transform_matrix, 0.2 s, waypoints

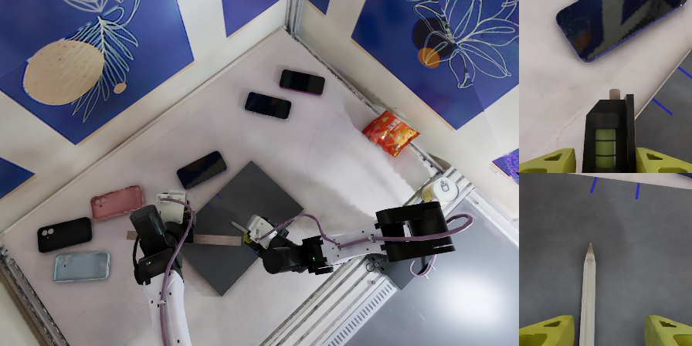R 305 -10 45, 82 19 -54, 25 -97 3, 33. L 452 106 110, 43 -44 -79, -71 -71 1, 28. Camera 195 58 999, 22 -20 -96, -66 -75 0
right matrix: 0.521 0.245 0.817 0.305 0.162 -0.969 0.187 -0.010 0.838 0.035 -0.545 0.045; gripper: 0.033
left matrix: 0.561 -0.706 0.432 0.452 -0.550 -0.708 -0.443 0.106 0.618 0.011 -0.786 0.110; gripper: 0.028

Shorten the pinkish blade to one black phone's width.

right matrix: 0.508 0.262 0.820 0.296 0.322 -0.941 0.101 -0.002 0.799 0.212 -0.563 0.065
left gripper: 0.000
